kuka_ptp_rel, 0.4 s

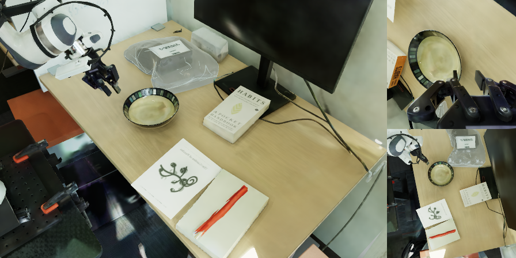R joints 68 29 -43 -138 -31 164 20, 491 145 116, 28 -37 -89, -53 71 -46, 39. Camera 137 -711 861, 44 52 -73, 77 -64 0

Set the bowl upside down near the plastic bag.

PTP_REL {A1 0.20, A2 -0.05, A3 -0.20, A4 -0.24, A5 -0.22, A6 0.33, A7 0.27}
GRIP(39.6)
